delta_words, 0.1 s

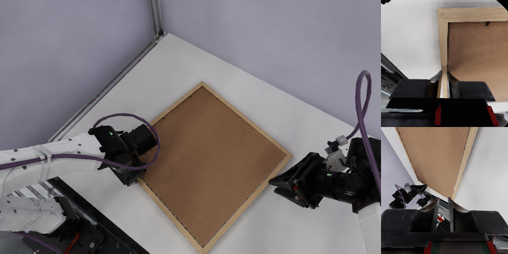R 215 593 145, -41 82 41, 58 58 -58, 26. L -162 728 200, -10 98 15, 73 -3 68, 15. Camera 756, 0 89 45, 100 0 0

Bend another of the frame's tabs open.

L right 1 down 7 away 4 cw 1 open 13
